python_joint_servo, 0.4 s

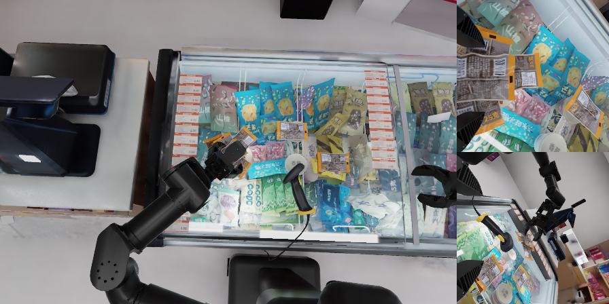R joints -19 -90 30 -98 -84 14 76, 386 -297 191, 8 98 -19, 88 -16 -45, 86. L joints -95 74 -98 -119 76 49 1, 488 251 37, 49 -31 -82, -71 -68 -18, 86. Camera 237 247 1078, 24 1 -97, 4 -100 0
right.servo_j([-0.336, -1.578, 0.518, -1.716, -1.471, 0.242, 1.326])
right.gripper.move(0.086)
left.servo_j([-1.650, 1.286, -1.718, -2.084, 1.322, 0.858, 0.022])
left.gripper.move(0.086)

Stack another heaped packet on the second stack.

left.servo_j([-1.648, 1.285, -1.721, -2.081, 1.318, 0.854, 0.022])
left.gripper.move(0.057)
